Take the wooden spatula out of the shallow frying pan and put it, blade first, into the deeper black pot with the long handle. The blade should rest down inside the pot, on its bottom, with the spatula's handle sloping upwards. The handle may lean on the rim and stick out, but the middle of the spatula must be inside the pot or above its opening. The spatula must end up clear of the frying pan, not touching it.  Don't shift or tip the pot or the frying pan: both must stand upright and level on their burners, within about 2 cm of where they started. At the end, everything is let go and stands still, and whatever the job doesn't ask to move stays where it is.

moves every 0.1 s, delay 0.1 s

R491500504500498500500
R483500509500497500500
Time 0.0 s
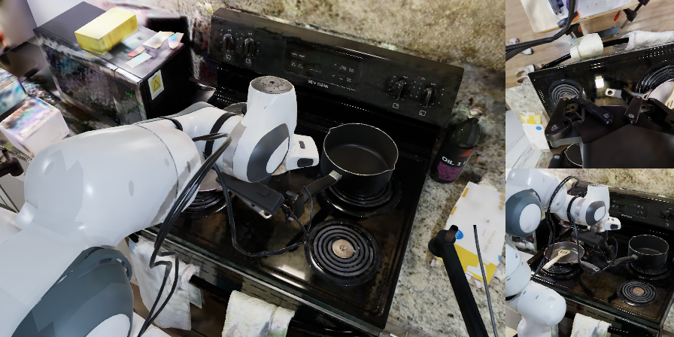C548 R507686384504600496421505561088e445580289

R471500515500494501500
R462501519501493501500
R457501520501493501494
R455502520501493501494
R455502519501493501493
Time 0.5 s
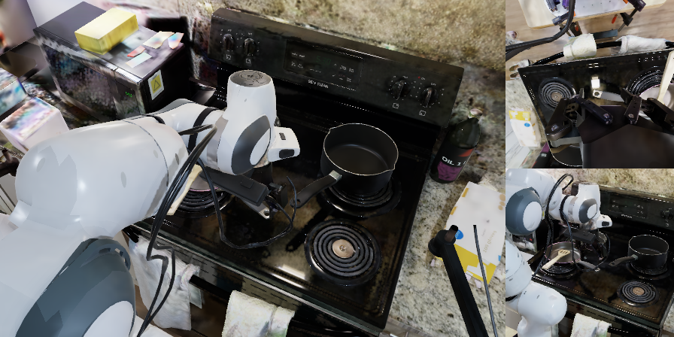C548 R496686390504600496416505554084e445580290

R456502519501494502500
R457503519502494502500
R457504520502494502500
R458506521502494501495
R458507522501494501495
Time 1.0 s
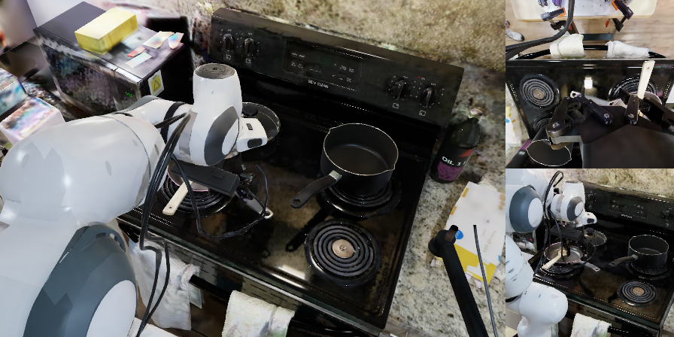C548 R480687396503600497410504544079e445580290

R458508523501494501494
R458508524501494502500
R458508525501494502500
R458509526502493502500
R461510525502494502500
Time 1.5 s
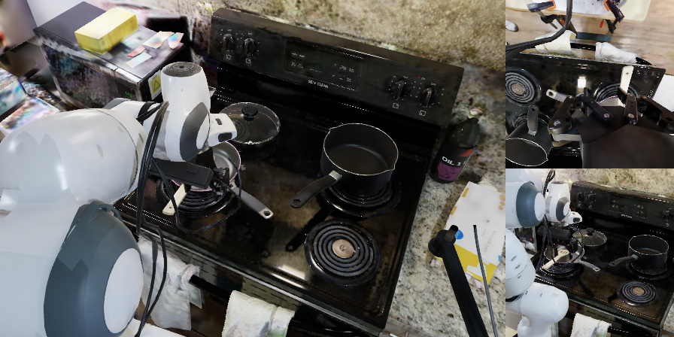C548 R465690403502600498406503535072e445580293

R465510522501495502500
R471509519501496502500
R480506515
R484506513501499501493
R485505511501500501493
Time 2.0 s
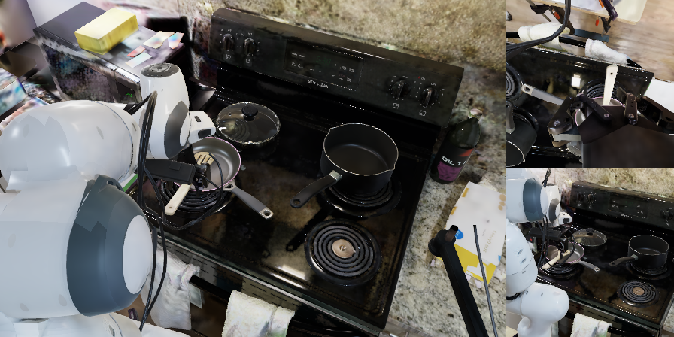C548 R454693408501600499404502527071e446579298

R485505511501500501495
R486505510501500501500
R487504510501499501500
R487504509
R487504509
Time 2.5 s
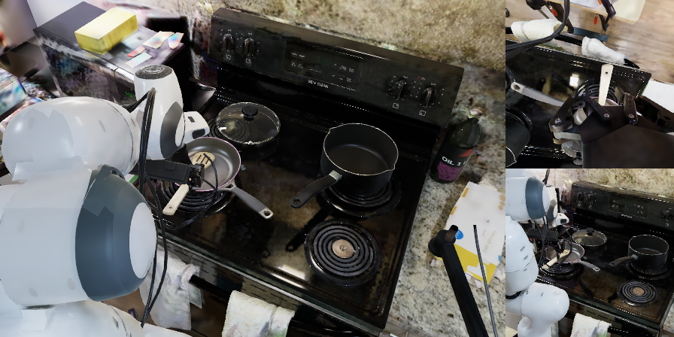C548 R451695410501600499403501525065e446579301

R488503509501500501500
R491502508
R493501506
R495500505
R495499505
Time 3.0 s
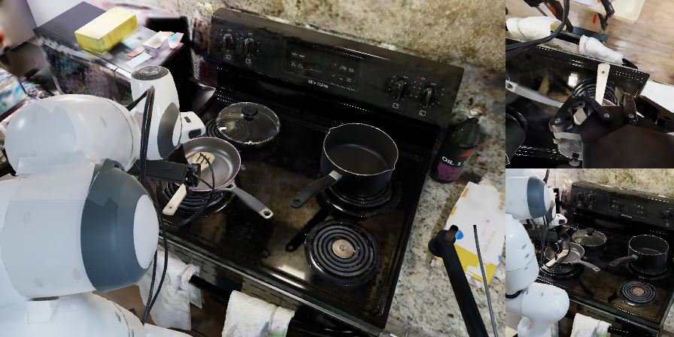C548 R448697411501600500403501523065e447579303

R495499505
R495499505
R496499504
R497500502
R498500501
hold
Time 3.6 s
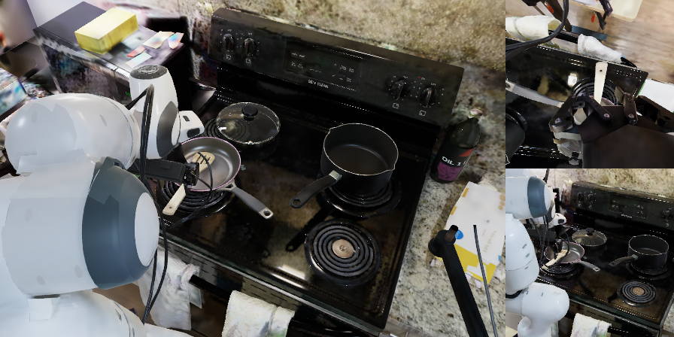C548 R447696412500600500403500524065e447579303

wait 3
R501509499
R501517498500501500500
R502522497
R502522496
R503519495
R503516496
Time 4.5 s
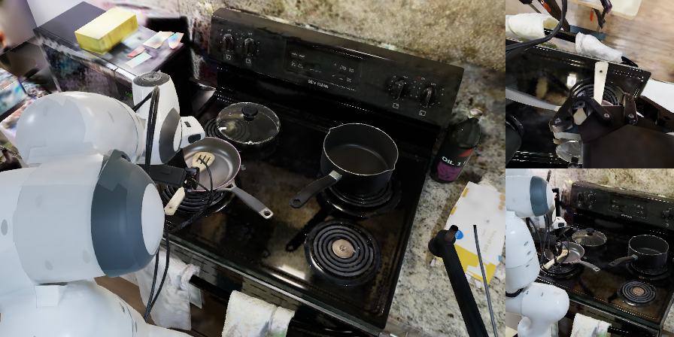C548 R447701412499600500403499525065e447579306

R503513496
R503512495
R504512495
R504512495
R504510495
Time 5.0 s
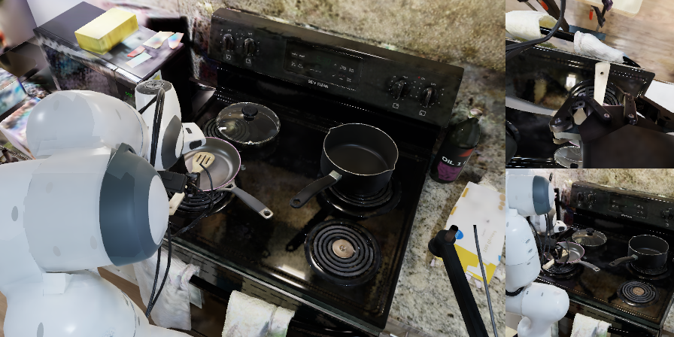C548 R447706412499600500403499526065e448580309

R504507495500500498493
R504504495500500498493
R505502495500500498481
R505501495500500498487
R505501495500500498460
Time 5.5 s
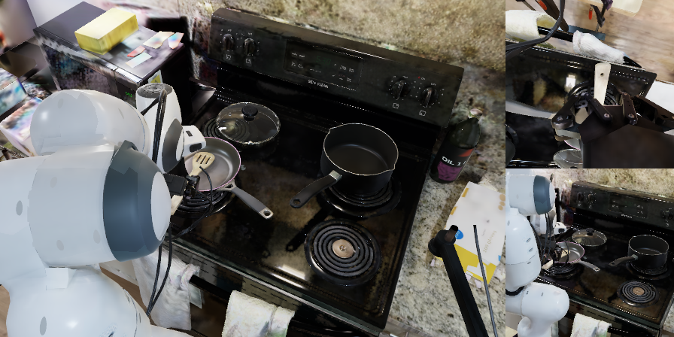C548 R446707412499600500404499526051e448580310

R505501496500500498460
R505500496500500498460
R504499497500500499465
R503498498500500499474
R502498498500500500475
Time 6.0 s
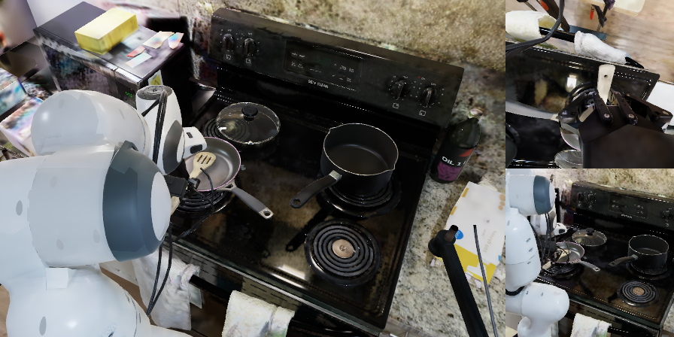C548 R447708412500600500404500526026e448580310

R501498498500500500475
R500498499
R499498499
hold
hold
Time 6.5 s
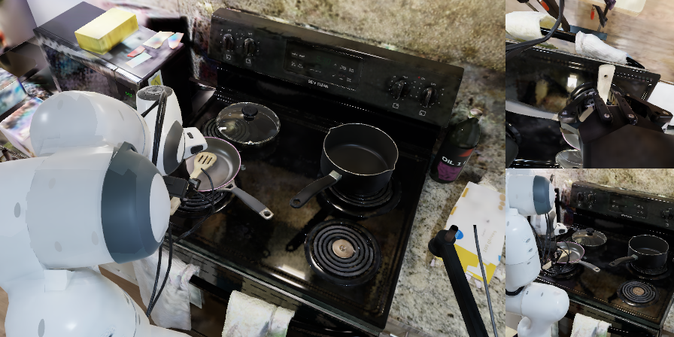C548 R448708411500600500404500526026e448580310

hold
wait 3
R500490500
R501479499
R509460498
R517444498
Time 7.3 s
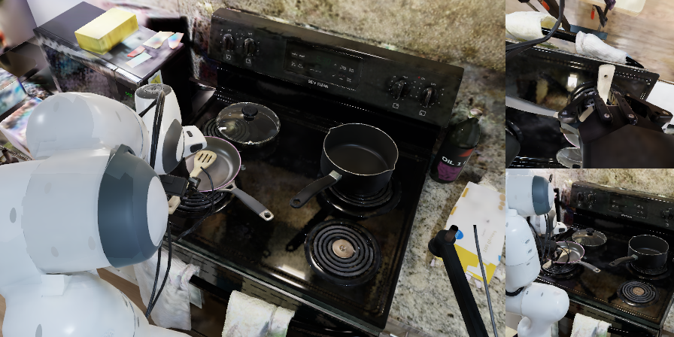C548 R448706411501600500404501527026e448580307

R533441497500498501490
R546445495500495502490
R551460493499494502490
R550473493498493502490
R545482495498492502490
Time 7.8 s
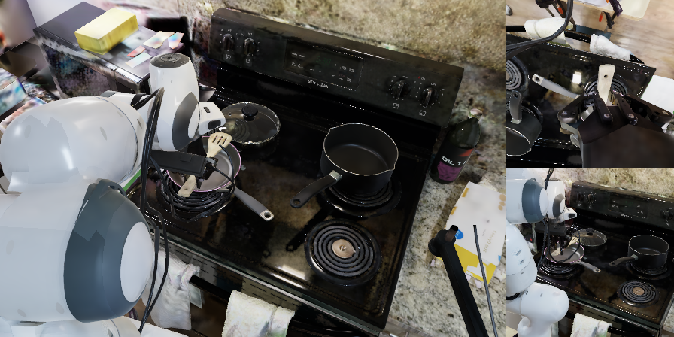C548 R462687410502600502403501525026e446579297

R545488496497492502490
R547489497497491501490
R547490497497491501490
R549492498497491501490
R550494499497491501490
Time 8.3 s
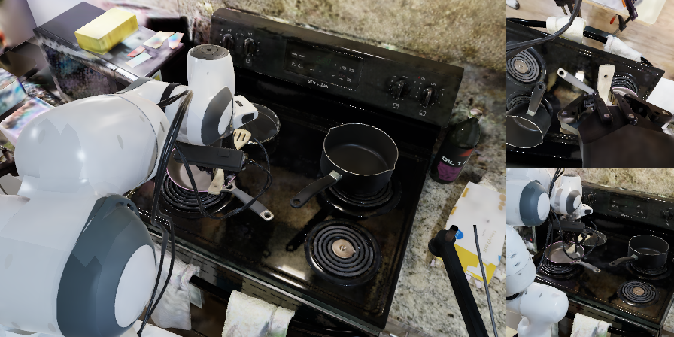C548 R479682407501600501402500518026e448579296

R550496500497491501490
R551498501497491501490
R552499502496490501490
R552500502496490501490
R553500502496490501490
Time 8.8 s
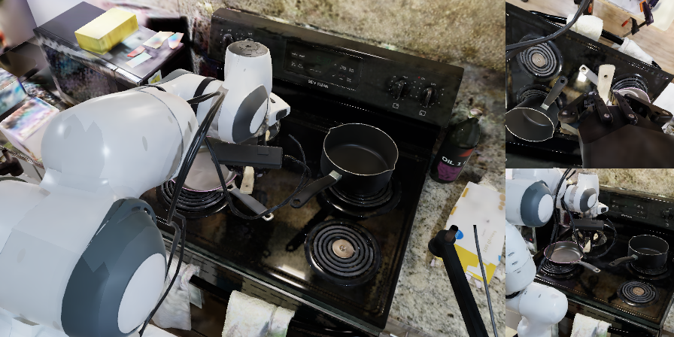C548 R496680406501600501401500510026e451579299

R554501503496490501490
R553501502496491501490
R554502503496491501490
R555502503496490500490
R555502503496490500490
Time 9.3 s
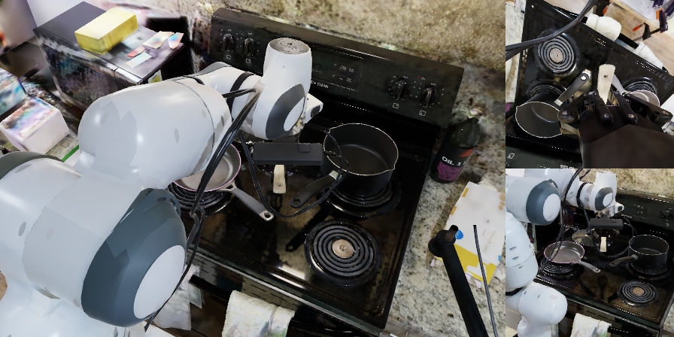C548 R513679405500600500400500501026e455579304

R555503503496490501490
R556503503496491501490
R556504503496491501490
R556504503496491501490
R557504503496491501490
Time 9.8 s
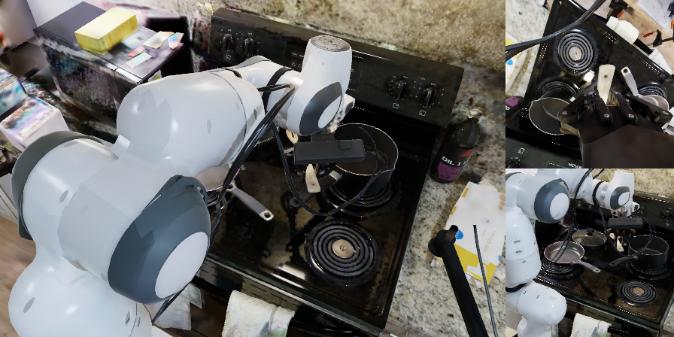C548 R531678405501600500400501493026e461580311

R555504504496491501490
R556505504496491501490
R556505505496491501490
R555506505496492501490
R556506505496492502490
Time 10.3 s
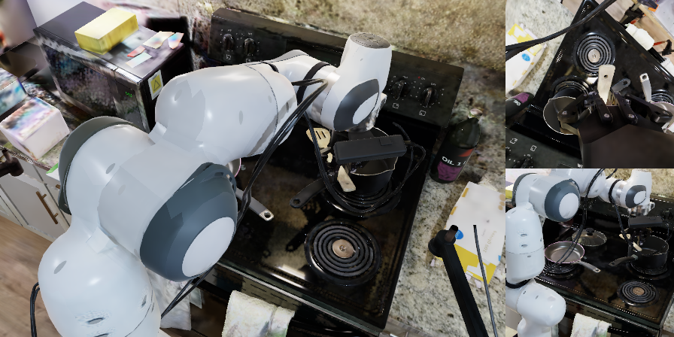C548 R549677405502600498401502484026e468583319

R556507505497493502490
R555507505497493502490
R555511507497494502490
R555514508496495502490
R553516509496496502490
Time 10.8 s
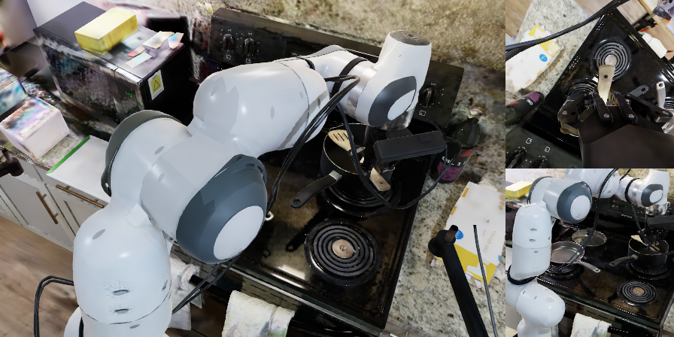C548 R567676404503600496402502478026e477588328

R543525519491496501490
R533532527487497500490
R524535532484497499490
R519530528486497498490
R514527524488499498490
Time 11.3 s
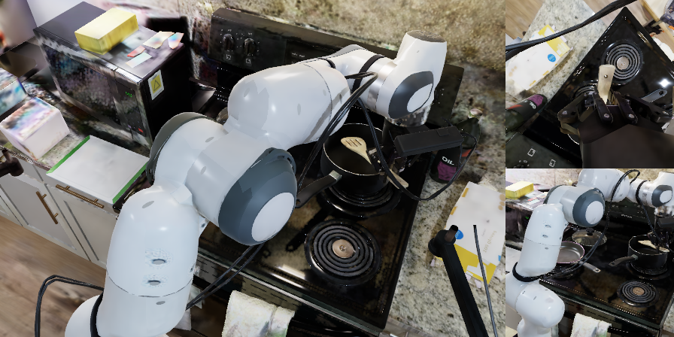C548 R577683410504599487403500475026e486597338

R511523518491500498490
R510520514492501498490
R508518511493500498490
R507517510493500498490
R506515508494500499490
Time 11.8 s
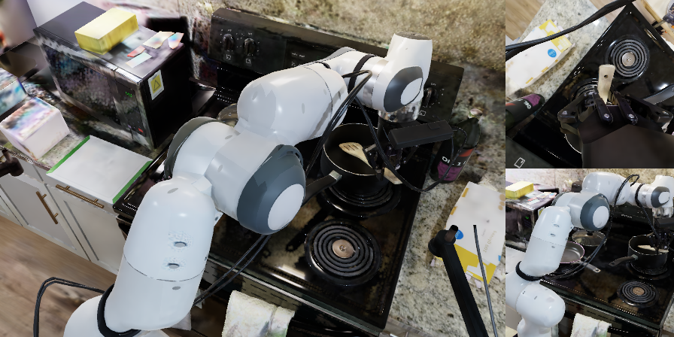C548 R578688416505598481403500475026e490605346

R505515507495500499490
R505516506495501499490
R505517506496501499490
R504517505496500499490
R504515504496500499490
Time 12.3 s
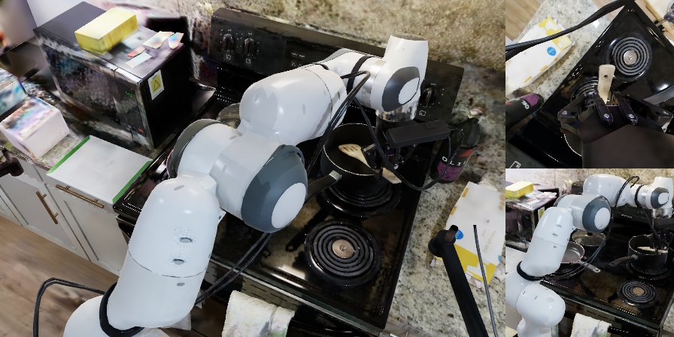C548 R578691418505598479403500475026e491608348

R504512504496500499490
R504511504497500499490
R504510503497500499490
R504510502497500499490
R504509502497500499490
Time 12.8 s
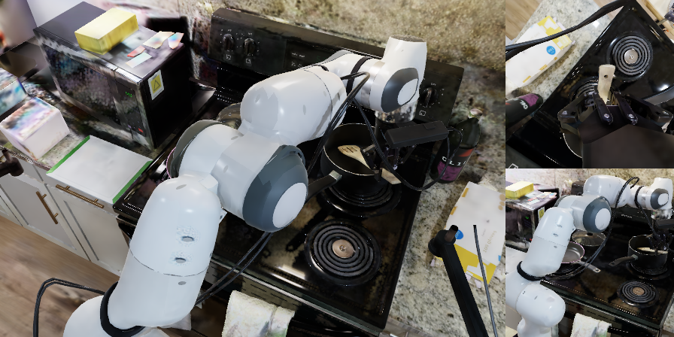C548 R578692418505598478403500475026e491609349

R503507501497500499490
R503503500
hold
R501498498
R500499498
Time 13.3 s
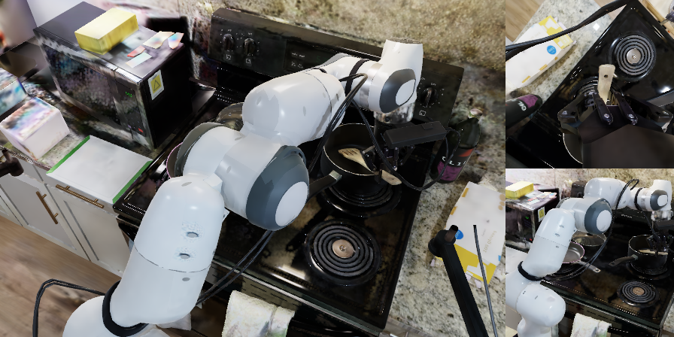C548 R579694419506597476403500475026e492611351

hold
hold
hold
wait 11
R499500499500500500523
R499500499500500500523
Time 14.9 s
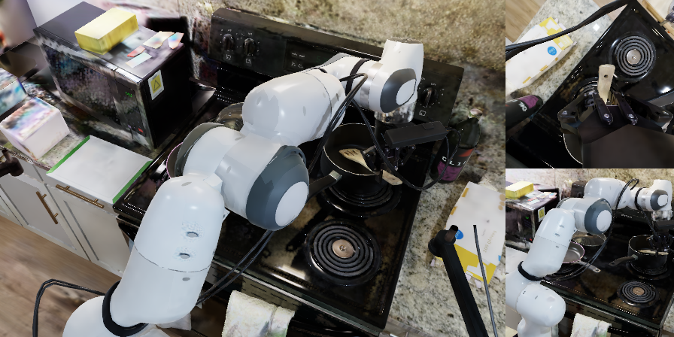C548 R580694419506597475403500475026e492611351

R499500499500500500538
R499499500500500500530
R499492500500500500530
R499484500500500500521
R499468498500500500520
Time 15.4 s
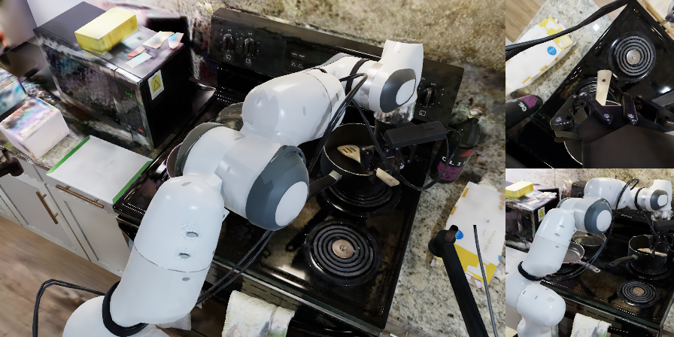C548 R579694419506597476403500475065e492611351

R500455497500500500511
R502446494500500500516
R505443492500500500510
R506460493500499500508
R507478496
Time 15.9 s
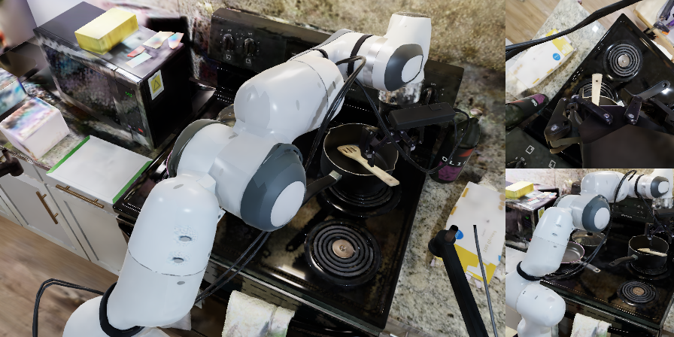C548 R578678417506597476403500476088e490608349

R507493498
R506501500
R506502500
R506502501
R507502501
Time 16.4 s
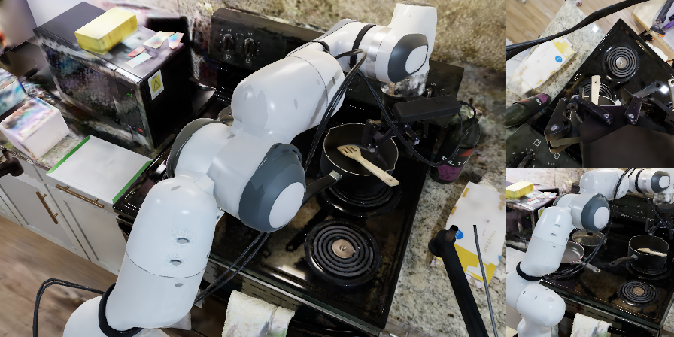C548 R578674416506597476403500476088e490607348

R506502502
R505501502
R503501502
hold
hold
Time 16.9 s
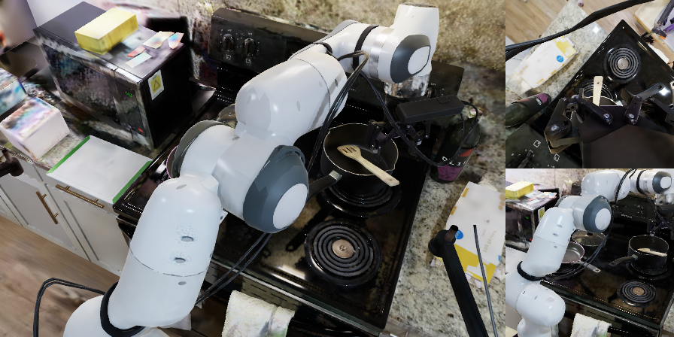C548 R580674416506597475403500475088e491608349

hold
hold
hold
hold
hold
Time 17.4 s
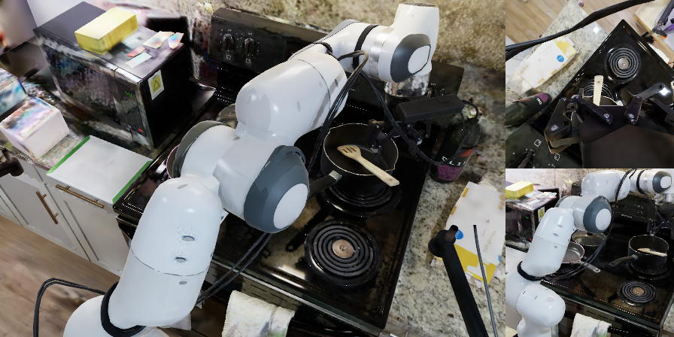C548 R580674417507597476403500475088e492609349

hold
hold
hold
hold
hold
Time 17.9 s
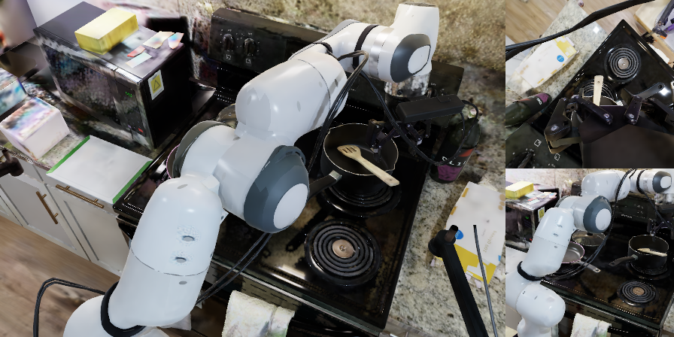C548 R580674417507597476403500475088e492609349

hold
hold
hold
hold
hold
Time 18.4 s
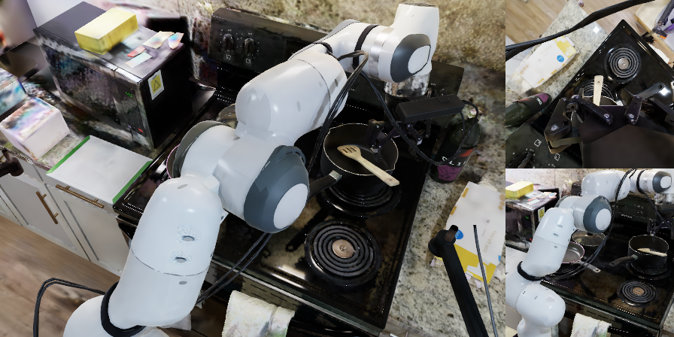C548 R580674417507597476403500475088e492609349

done
